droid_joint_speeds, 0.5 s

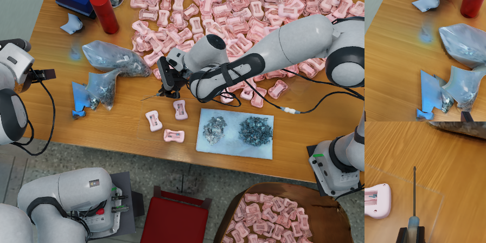R joints 26 40 34 -110 17 167 -65, 360 164 82, -7 56 -82, 99 14 1, 13. L joints 3 -65 7 -160 4 123 6, 345 531 388, 48 1 -88, 0 -100 -2, 90. Camera -94 159 1179, 28 -5 -96, -16 -99 0

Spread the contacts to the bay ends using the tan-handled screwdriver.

[0.01, 0.38, 0.01, 0.34, -0.12, -0.17, -0.24, 1.00, 0.00, 0.00, 0.00, 0.00, 0.00, 0.00, 0.00, 0.00]
